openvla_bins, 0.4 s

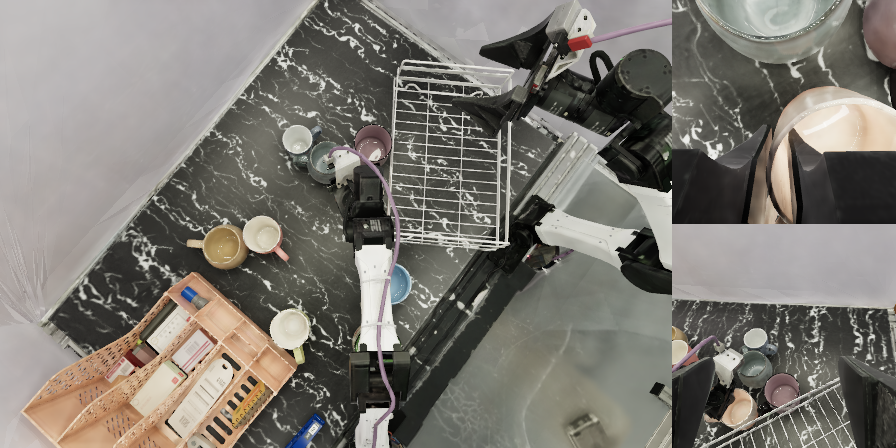R 203 -218 635, -87 -46 17, 49 -85 20, 91. L 24 -63 1010, -29 -44 85, 90 -43 9, 9. Camera 1057, 0 -13 -99

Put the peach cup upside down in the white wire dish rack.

113 148 140 105 104 120 255 128 127 92 129 140 127 0
